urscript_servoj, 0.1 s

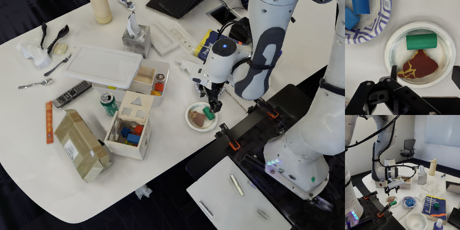R joints -3 27 -5 -154 -59 182 -24, 350 31 111, 1 -1 -100, -97 25 -1, 77. Camera 60 470 978, 35 -30 -89, -63 -78 1
servoj([-0.0456, 0.4704, -0.0802, -2.6836, -1.0328, 3.1844, -0.4168])
rq_move(30)

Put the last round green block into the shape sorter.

servoj([-0.0247, 0.4928, -0.1410, -2.6876, -1.0857, 3.2309, -0.4477])
rq_move(29)
